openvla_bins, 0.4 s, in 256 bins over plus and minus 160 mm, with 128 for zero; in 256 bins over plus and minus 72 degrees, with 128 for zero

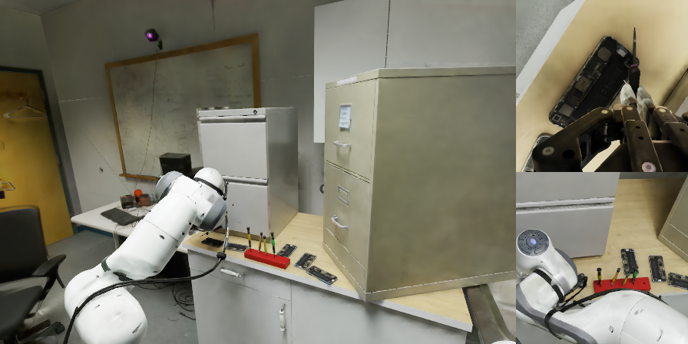R -254 316 1380, -2 85 53, -11 -52 84, 11. Camera 669, -4 -97 -23

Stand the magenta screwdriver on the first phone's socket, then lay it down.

125 138 121 112 155 167 0
